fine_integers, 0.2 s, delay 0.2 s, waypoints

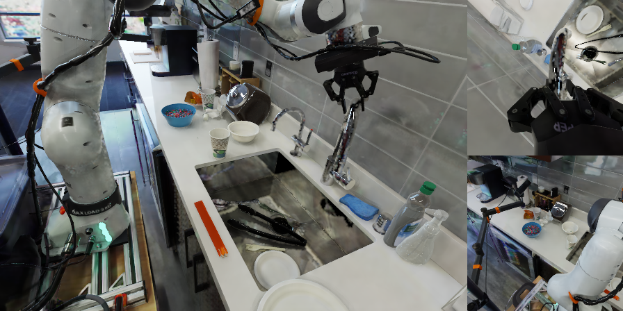R 710 -113 522, 27 -29 -92, -59 70 -40, 44. Camera 124 -603 803, 34 75 -56, 92 -38 6
71013,-11251,52223,-10053,27569,-5632,4438

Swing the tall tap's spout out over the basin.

67964,-5459,51908,-2352,30603,-5674,4375
